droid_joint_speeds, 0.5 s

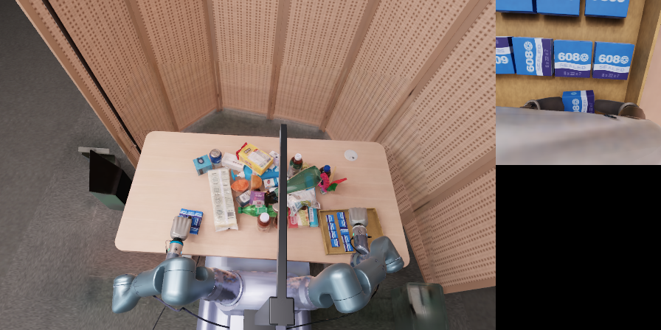R joints 27 -95 -8 -57 -51 60 -20, 383 -457 17, 0 0 -100, 99 16 0, 31, tips -26 95 111, -45 125 133, -46 75 91, -54 66 72, -70 68 55. L joints 5 -99 -11 -73 92 65 42, 277 352 35, 21 -1 -98, 97 -9 21, 50, tips -3 88 124, 12 133 140, 18 75 88, 38 80 89, 57 85 83. Camera -96 35 1308, 51 3 -86, 7 -100 1

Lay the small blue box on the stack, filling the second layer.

[0.02, 0.39, 0.00, -0.49, -0.10, 0.08, 0.13, 0.89, 0.000, 0.000, 0.000, 0.000, 0.000, 0.000, 0.000, 0.000, 0.000, 0.000, 0.000, 0.000, 0.000, 0.000, 0.000, -0.05, 0.70, -0.30, -1.24, -0.83, -0.37, 0.34, 0.42, 0.000, 0.000, 0.000, 0.000, 0.000, 0.000, 0.000, 0.000, 0.000, 0.000, 0.000, 0.000, 0.000, 0.000, 0.000]
